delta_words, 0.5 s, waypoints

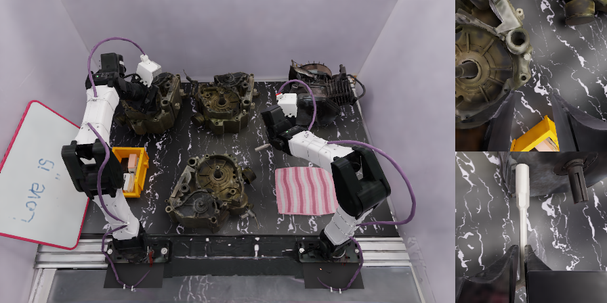R 223 833 593, 38 51 77, 92 -29 -26, 8. L -270 749 635, 42 74 52, 77 0 -63, 40. Camera 949, 0 86 51, 100 0 0

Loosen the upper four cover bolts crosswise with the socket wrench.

R left 8 down 8 away 5 tipnear 5 ccw 1 tipright 14 close 8 L right 0 tipaway 0 open 1
